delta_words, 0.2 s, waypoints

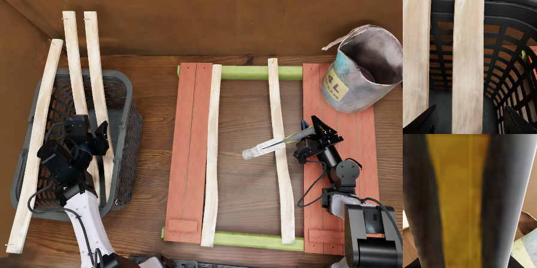R 200 956 288, -37 -4 93, 58 -79 20, 36. L -424 877 278, 5 47 88, 100 -2 -4, 52. Camera 1128, -12 96 26, 99 13 0

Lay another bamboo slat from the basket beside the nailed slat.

R left 11 down 6 near 34 tipaway 1 ccw 16 tipright 4 close 36 L right 3 down 25 near 5 tipnear 2 cw 2
